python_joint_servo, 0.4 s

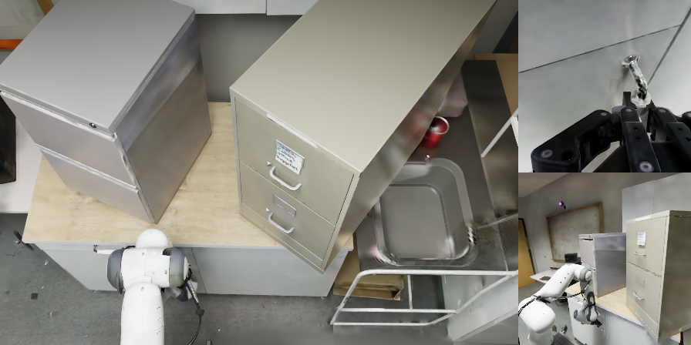R joints -2 54 5 -124 -152 136 -7, 516 -10 -220, 64 -26 -73, -37 -93 0, 12. Camera -115 -304 1752, 47 0 -88, 0 -100 0
arm.servo_j([-0.030, 0.940, 0.085, -2.170, -2.655, 2.382, -0.115])
arm.gripper.move(0.012)

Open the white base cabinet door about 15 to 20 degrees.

arm.servo_j([-0.036, 0.885, 0.090, -2.247, -2.551, 2.499, -0.123])
arm.gripper.move(0.000)
